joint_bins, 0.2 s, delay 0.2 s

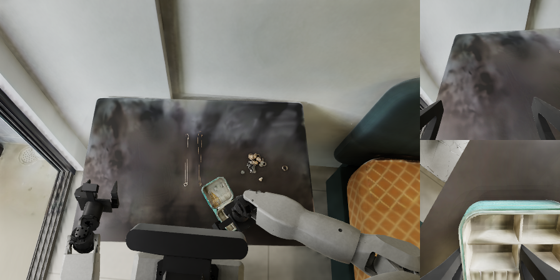R joints -42 -53 81 119 27 -26 73, 346 -120 46, -6 9 -99, 78 62 1, 49. L joints -37 8 16 -129 11 24 7, 412 346 160, 94 2 -34, 1 -100 -4, 89. Camera 63 -33 1276, 44 2 -90, 7 -100 1

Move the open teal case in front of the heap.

129 128 129 127 128 129 126 108 128 128 128 128 128 128 128 252
